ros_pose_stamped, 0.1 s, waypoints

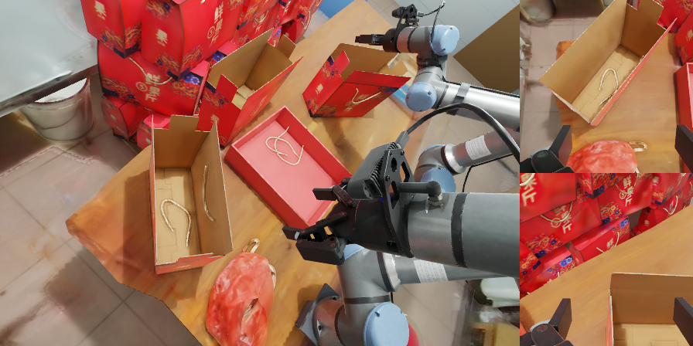R 539 -503 417, 60 -43 -67, -55 -83 4, 87. L 376 333 548, 47 -1 -88, -2 -100 0, 87. Camera 460 568 911, 2 -54 -84, -72 -59 36
right_pose: {position: {x: 0.5388, y: -0.5025, z: 0.4173}, orientation: {x: 0.877, y: -0.255, z: 0.383, w: 0.136}}
right_gripper: {position: 0.0868}
left_pose: {position: {x: 0.3763, y: 0.3330, z: 0.5476}, orientation: {x: 0.970, y: -0.007, z: 0.242, w: 0.003}}
left_gripper: {position: 0.0870}

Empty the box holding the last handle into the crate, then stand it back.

right_pose: {position: {x: 0.5388, y: -0.5027, z: 0.4203}, orientation: {x: 0.876, y: -0.255, z: 0.385, w: 0.137}}
right_gripper: {position: 0.0876}
